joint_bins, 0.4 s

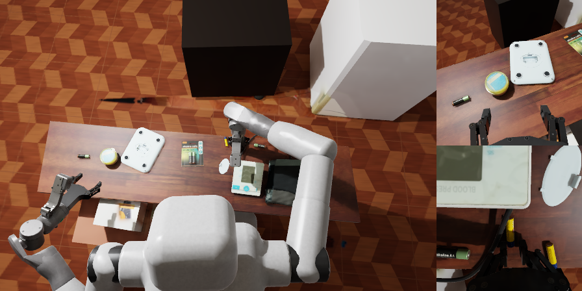R joints 81 17 -116 -64 -13 -34 59, 435 -115 13, -9 -6 -99, 6 100 -7, 18. L joints 45 20 -60 -119 -14 28 -68, 261 438 170, 75 -30 -58, -39 -92 -3, 72. Camera 48 -38 1214, 31 1 -95, -1 -100 -1

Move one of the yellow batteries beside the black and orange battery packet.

128 127 128 130 129 126 129 67 128 128 128 128 128 128 128 255
